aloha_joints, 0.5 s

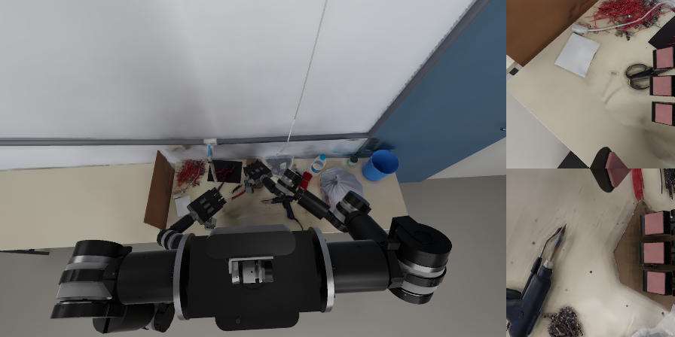R joints 138 -96 -147 -57 10 43 33, 442 -12 69, -15 78 -61, 62 -41 -67, 63, tips -26 91 161, -20 154 180, -24 178 157, -22 198 130. L joints 100 97 104 119 158 60 55, 266 217 182, -30 -54 -78, -89 -13 43, 79, tips -26 -96 159, -7 -177 185, -14 -201 160, -13 -219 131. Camera 6 -9 1386, 39 -1 -92, -5 -100 -1
[1.737, 1.693, 1.821, 2.078, 2.751, 1.045, 0.955, 0.64, -0.026, -0.096, 0.159, -0.007, -0.177, 0.185, -0.014, -0.201, 0.160, -0.013, -0.219, 0.131, 2.406, -1.677, -2.572, -0.990, 0.181, 0.744, 0.571, 0.54, -0.026, 0.091, 0.161, -0.020, 0.154, 0.180, -0.024, 0.178, 0.157, -0.022, 0.198, 0.130]

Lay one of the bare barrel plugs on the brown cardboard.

[1.737, 1.693, 1.821, 2.078, 2.751, 1.045, 0.955, 0.64, -0.026, -0.097, 0.159, -0.007, -0.177, 0.185, -0.014, -0.201, 0.160, -0.013, -0.219, 0.131, 2.388, -1.637, -2.539, -1.151, 0.188, 0.877, 0.548, 0.63, -0.027, 0.090, 0.162, -0.010, 0.167, 0.191, -0.014, 0.192, 0.168, -0.012, 0.211, 0.140]
